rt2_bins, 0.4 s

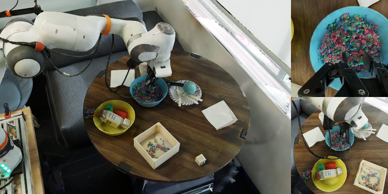R 679 32 77, -12 10 -99, 76 64 -3, 39. Camera 360 -745 1010, 23 60 -76, 93 -36 0

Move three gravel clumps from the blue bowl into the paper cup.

0 134 152 177 128 126 128 255
